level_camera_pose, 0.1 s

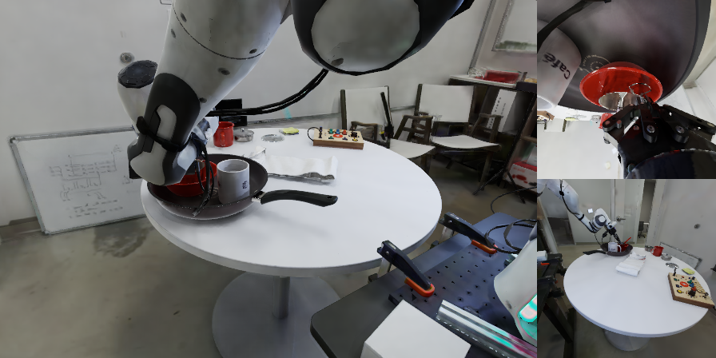R -257 335 704, -12 80 58, -98 0 -20, 6. Camera 402, 1 45 89, 100 -2 0
R436584426488580558402500480006

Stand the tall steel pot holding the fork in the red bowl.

R436584426489581558402500481000
